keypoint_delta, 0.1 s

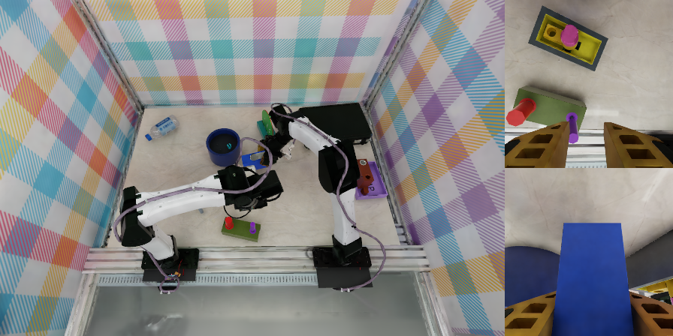R 25 867 549, -54 84 -9, 18 1 -98, 40. L -8 757 318, 12 94 33, 98 -16 10, 25. Camera 967, -1 87 50, 100 1 0

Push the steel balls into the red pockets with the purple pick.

R500504501507501458493500537 L493505471505496505496494515
